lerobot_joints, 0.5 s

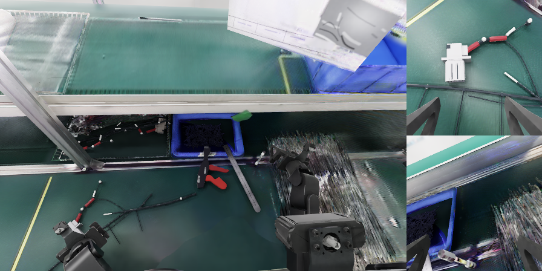R joints 0 -4 -8 -114 -14 -7 44, 443 -235 182, 93 -2 -36, -14 -93 -33, 99. L joints -26 -10 38 120 20 17 -62, 190 494 103, 48 46 -75, 70 -71 1, 72. Camera 69 159 814, 59 -9 -80, -8 -100 6
{"right_j1.pos": 0.4, "right_j2.pos": -3.8, "right_j3.pos": -8.1, "right_j4.pos": -114.1, "right_j5.pos": -14.1, "right_j6.pos": -6.6, "right_j7.pos": 44.4, "right_grip.pos": 99, "left_j1.pos": -25.6, "left_j2.pos": -9.8, "left_j3.pos": 38.3, "left_j4.pos": 119.6, "left_j5.pos": 20.1, "left_j6.pos": 17.1, "left_j7.pos": -62.0, "left_grip.pos": 72}

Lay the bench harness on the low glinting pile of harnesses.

{"right_j1.pos": 0.4, "right_j2.pos": -3.8, "right_j3.pos": -8.1, "right_j4.pos": -114.1, "right_j5.pos": -14.1, "right_j6.pos": -6.6, "right_j7.pos": 44.4, "right_grip.pos": 99, "left_j1.pos": -26.6, "left_j2.pos": -10.7, "left_j3.pos": 40.5, "left_j4.pos": 118.3, "left_j5.pos": 21.0, "left_j6.pos": 17.6, "left_j7.pos": -62.9, "left_grip.pos": 72}
